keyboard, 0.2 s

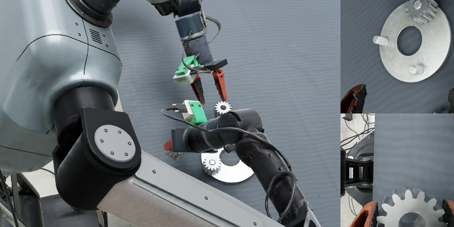R 16 967 601, -50 81 30, 86 44 26, 42. L 101 927 717, 30 71 -64, -73 60 32, 58. Camera 1049, 0 81 59, 100 0 0

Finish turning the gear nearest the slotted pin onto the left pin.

R> d13 r3 k2 e3 j4 x42 L> r1 w1 i2 e1 l4
